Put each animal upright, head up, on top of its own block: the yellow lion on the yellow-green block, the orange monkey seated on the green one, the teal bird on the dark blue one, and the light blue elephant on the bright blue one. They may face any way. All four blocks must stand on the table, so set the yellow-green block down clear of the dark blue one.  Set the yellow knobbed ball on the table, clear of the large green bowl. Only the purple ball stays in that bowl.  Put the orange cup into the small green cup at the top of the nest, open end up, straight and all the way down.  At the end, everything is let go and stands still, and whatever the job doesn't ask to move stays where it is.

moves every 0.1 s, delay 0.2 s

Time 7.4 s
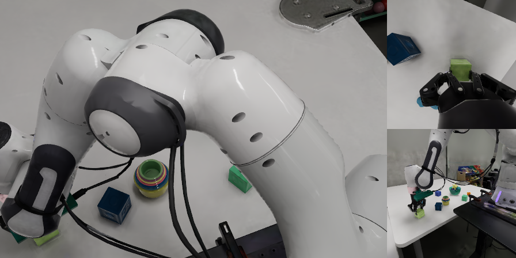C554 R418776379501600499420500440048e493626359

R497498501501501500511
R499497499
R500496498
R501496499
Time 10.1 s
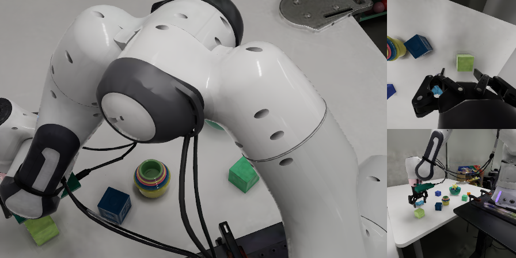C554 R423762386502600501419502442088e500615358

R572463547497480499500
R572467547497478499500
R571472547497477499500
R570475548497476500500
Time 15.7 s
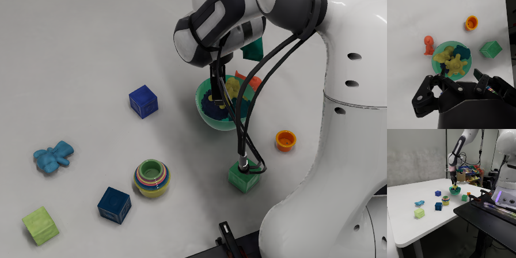C554 R520753454509599492495492400088e549606382

R499508508
R499507508
R499508508502501499460
R499508507502501499460
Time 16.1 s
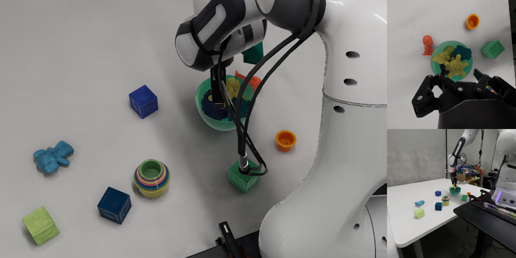C554 R520755455509599492494493400088e549608383

R498507505501501499460
R498505505500500500460
R499502504500500500460
R500500503500500500460
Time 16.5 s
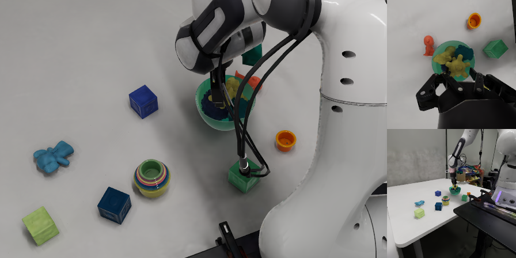C554 R520756455509599494494494400067e548608384

R501499501500500500460
R501500499500500500460
R501499499500500500460
R501497498499500499460
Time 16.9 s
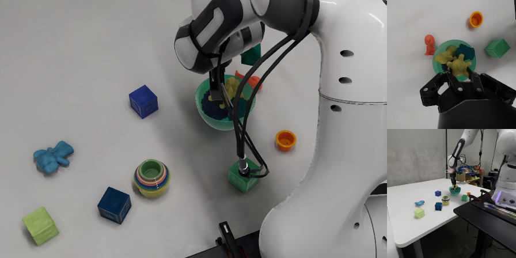C554 R519757457509599494493495400047e548609384

R501495496
R497487497
R494480497
R493469498
R492459497
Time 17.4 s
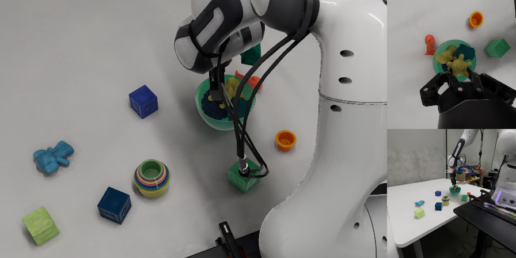C554 R519757457509599494494495400047e548609384

R504455498499501500490
R516455497499502502490
R539467497499503503490
R557479495499503504490
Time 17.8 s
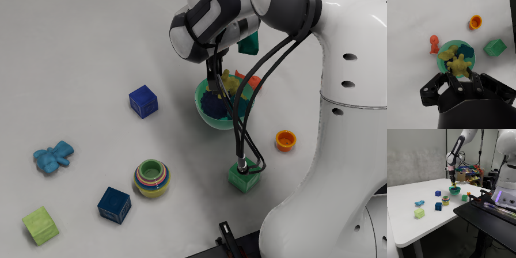C554 R518749460511599496494497400047e548606382

R574499493499502505490
R581514494500502506490
R581529495501502507490
R578538497502502507490
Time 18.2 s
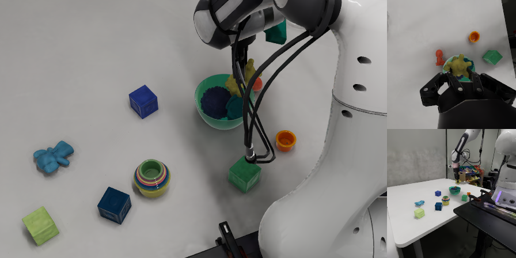C554 R536745462509600496489498401047e555603379

R567547499502501507490
R559552501502501507490
R544552503502501506490
R533549506502500505490
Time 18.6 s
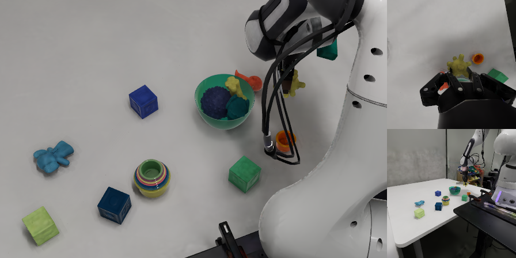C554 R562756462505600498485499401047e566607382

R518540507501499504490
R507531507501499504490
R500520507501498503490
R498511506501498502490
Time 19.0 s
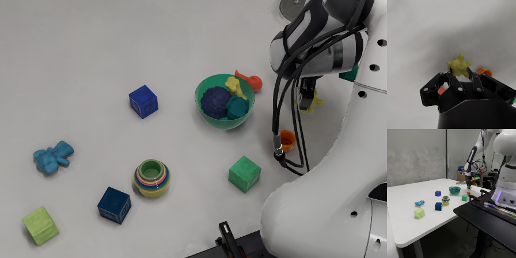C554 R574769461503600499483500401047e573616388

R498504504
R498500503
R498500503
R498500503
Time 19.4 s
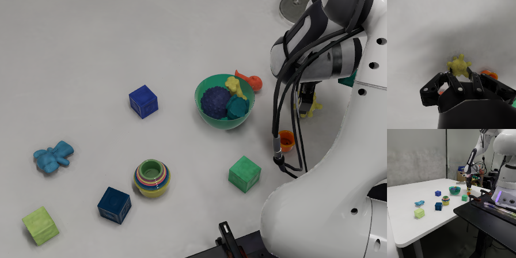C554 R574774462502600499483499401047e574620390

R498500503501498502537
R499500503501498502537
R499500503501498502537
R498500502501499502530
R498500501501499502521
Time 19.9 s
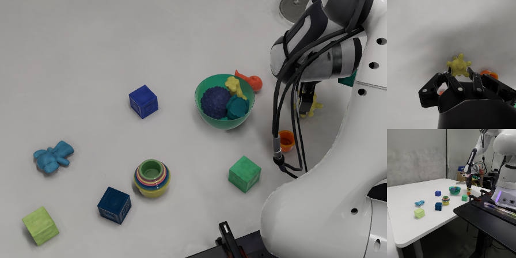C554 R574774462502600499484500401058e574620390

R498500500500500502512
hold
hold
hold
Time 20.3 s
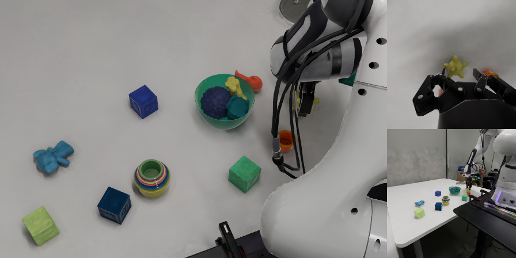C554 R574774463501600500485500401084e574621390

hold
hold
hold
hold
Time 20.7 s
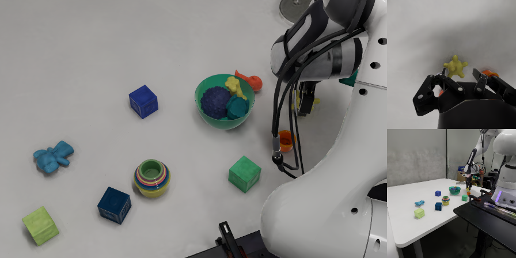C554 R574774463500600500485500401083e574621390

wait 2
R500497496
R500494492498500499500
R499480491498497499500
R498467489498495499500
R493454479499488499487
R490446468499483499487
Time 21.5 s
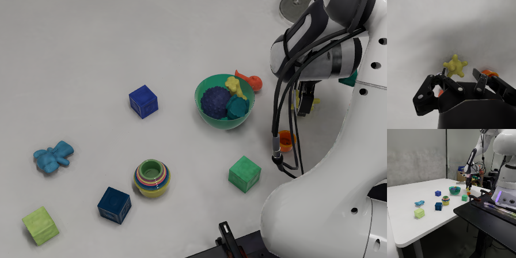C554 R573774463500600500485500401083e575621390

R484456450499476499489
R479470435499470498500
R478492430499470498500
R477509433501472498500
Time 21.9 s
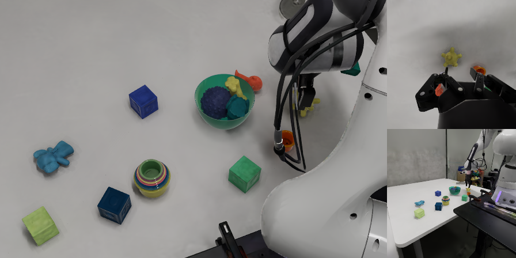C554 R569763457498600500503500400070e574611384

R482514448502478499500
R488513462502483499500
R496505479502489498500
R500500491502493498500
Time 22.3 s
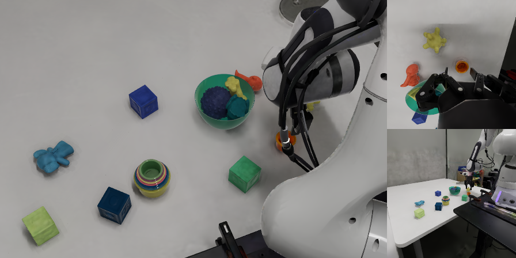C554 R561766440498600498529499404070e573606380

R502498497502496498500
R503497498502498498500
R503497498502498498500
R503497498502498498500
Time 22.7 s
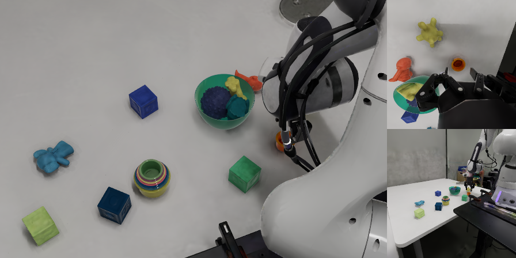C554 R560768436498600498535499406070e573606380

R502497498
R501496498
R500496499
R500496499
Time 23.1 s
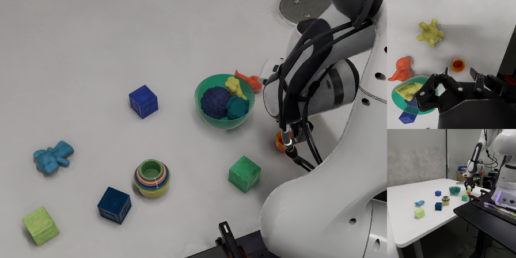C554 R560768436499600499537500407070e572606381

R500497499
R500498499
hold
hold
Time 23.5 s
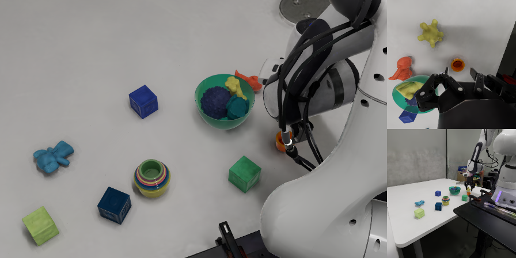C554 R560767436500600500537500407070e571605380

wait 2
R500504501
R500508501
R500515501
R500522501
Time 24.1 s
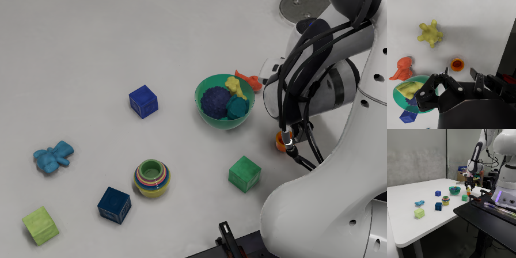C554 R560767436500600500536500407070e571605380

R498528502
R498532503
R498529505
R498525507
